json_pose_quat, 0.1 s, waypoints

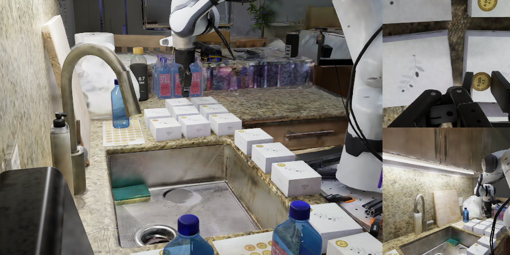R 297 -575 96, -2 -1 -100, 21 98 -1, 18. Camera 875 772 459, -39 -87 -32, -91 41 0
{"arm": {"position": [0.297, -0.575, 0.096], "rotation": [0.009, -0.106, -0.994, 0.005], "gripper": 0.018}}

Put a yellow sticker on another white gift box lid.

{"arm": {"position": [0.243, -0.640, 0.092], "rotation": [0.000, -0.100, -0.995, 0.002], "gripper": 0.009}}
